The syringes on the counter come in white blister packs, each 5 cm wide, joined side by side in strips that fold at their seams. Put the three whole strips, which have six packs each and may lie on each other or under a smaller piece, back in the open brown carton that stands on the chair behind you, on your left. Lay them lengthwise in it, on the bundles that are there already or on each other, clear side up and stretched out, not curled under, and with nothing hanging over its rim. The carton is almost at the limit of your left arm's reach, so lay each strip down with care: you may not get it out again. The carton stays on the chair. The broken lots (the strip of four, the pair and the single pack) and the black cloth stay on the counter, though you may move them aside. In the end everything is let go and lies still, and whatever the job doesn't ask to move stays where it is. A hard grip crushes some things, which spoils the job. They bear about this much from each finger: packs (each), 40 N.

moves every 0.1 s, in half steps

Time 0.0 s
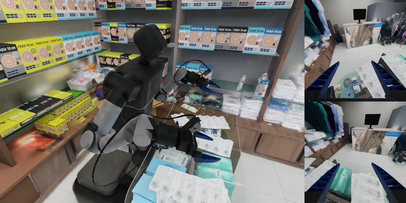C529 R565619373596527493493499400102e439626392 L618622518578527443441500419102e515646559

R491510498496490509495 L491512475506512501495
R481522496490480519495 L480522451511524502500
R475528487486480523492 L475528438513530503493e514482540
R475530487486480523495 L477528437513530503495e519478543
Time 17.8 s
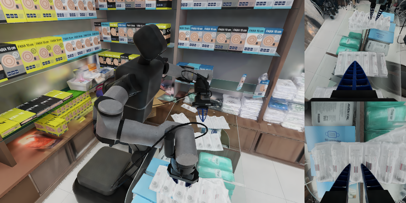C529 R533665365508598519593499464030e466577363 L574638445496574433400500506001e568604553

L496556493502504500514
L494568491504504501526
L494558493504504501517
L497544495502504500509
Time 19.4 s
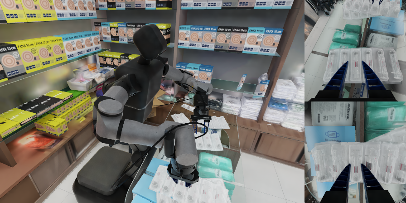C529 R533665365508598519593499464030e466577363 L573658443493577436401500510043e565613551

hold
hold
L498522498
L496538499
L494542501500498500500
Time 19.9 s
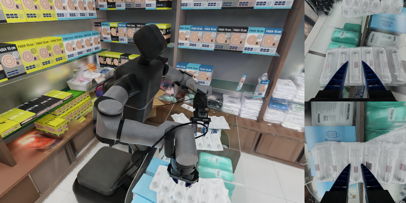C529 R533665365508598519593499464029e466577363 L572663442493577436401500511043e564615551

L498524500
L498520500
L500520500
L498522502
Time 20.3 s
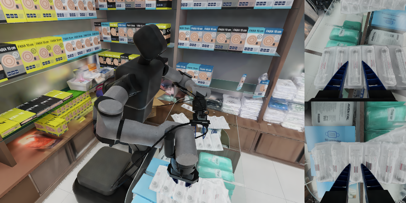C529 R533665365508598519593499464029e466577363 L572667443494576436401500510043e563617551

L500516500
L500514500
L500514500
L500516500
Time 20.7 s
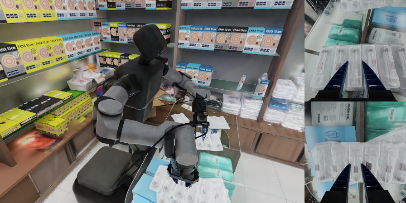C529 R533665365508598519593499464029e466577363 L572670443494576436401500510043e562618551

L500514500
L500510500
L500504500500500500460
L500502500500500500460
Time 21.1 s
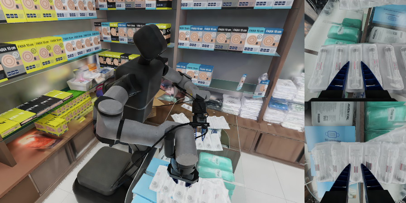C529 R533665365508598519593499464029e466577363 L572671443494577436400500510033e562618551

L500502500500500500467
L500502500500500500469
L500502500500500500469
L500500500500500500469
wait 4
L500496500
L500490500
L500492500
